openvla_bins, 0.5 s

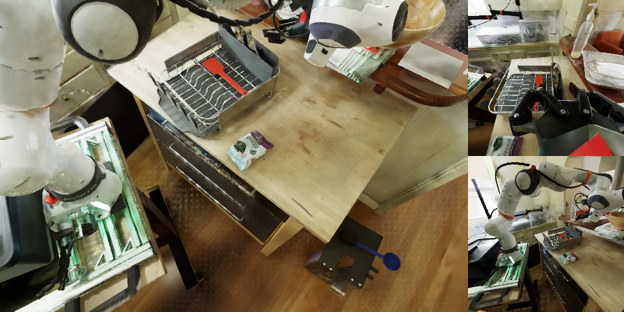R 114 -365 722, -56 -35 75, 76 -57 30, 59. Camera 777, 0 -46 -89

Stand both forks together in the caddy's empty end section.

128 128 128 128 128 128 178
